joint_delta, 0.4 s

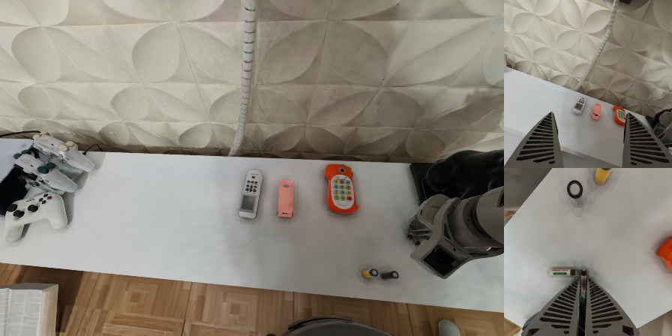R joints 39 -16 -125 -80 2 -21 57, 563 -92 19, 19 -16 -97, 67 74 1, 9. L joints 123 -18 -13 -166 -19 29 -12, 342 276 228, 92 2 -39, 14 -94 30, 119. Camera 408 233 565, 47 11 -87, 9 -99 -8

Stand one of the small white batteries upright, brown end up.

R506492503482503487499496
